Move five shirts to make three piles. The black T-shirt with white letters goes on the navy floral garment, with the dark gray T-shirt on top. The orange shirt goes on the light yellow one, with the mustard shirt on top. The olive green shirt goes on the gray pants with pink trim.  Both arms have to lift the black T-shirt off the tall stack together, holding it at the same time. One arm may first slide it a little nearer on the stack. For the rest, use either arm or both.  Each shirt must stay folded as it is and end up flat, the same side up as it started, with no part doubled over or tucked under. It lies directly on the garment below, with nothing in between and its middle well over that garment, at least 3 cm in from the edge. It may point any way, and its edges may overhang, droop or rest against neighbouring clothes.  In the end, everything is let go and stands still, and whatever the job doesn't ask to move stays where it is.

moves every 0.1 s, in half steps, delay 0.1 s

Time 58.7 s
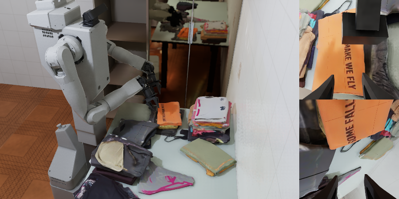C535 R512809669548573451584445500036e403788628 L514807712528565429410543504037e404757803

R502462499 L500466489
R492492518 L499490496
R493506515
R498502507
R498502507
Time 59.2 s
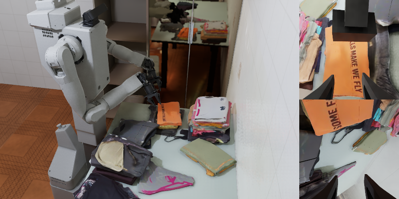C535 R513801666549572450583444501036e402788631 L514801710528565429410544505037e405756804

R498500507
R500500504
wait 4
R514506476502494499500
R531512450504488499500
R535516427499486498500e481508471
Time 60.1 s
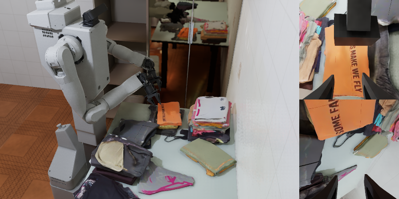C535 R514803668550574455584445502036e402789630 L514801710528565429410544505037e406755804

R540514411497490499500e478506474
R531516429502490499500
R521522452504486500500
R532516435501486497500
R535514421502488499500
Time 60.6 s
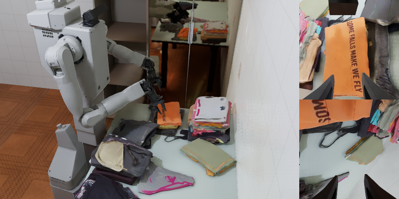C535 R523807652555575463582444510036e400789621 L514801710528565429410544505037e406755804

R537512420499488498500
R537510427499488498500
R536514429502488499500
R534516430502488499500
R534516424499488498500
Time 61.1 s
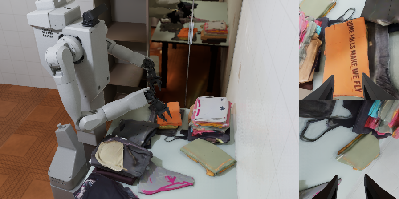C535 R532810636560575473580442517036e401788610 L514801710528565429410544505037e406755804

R534514426499488498500
R533514428502488499500
R535514427502488499500
R536512425502488499500
R535514427500488500500
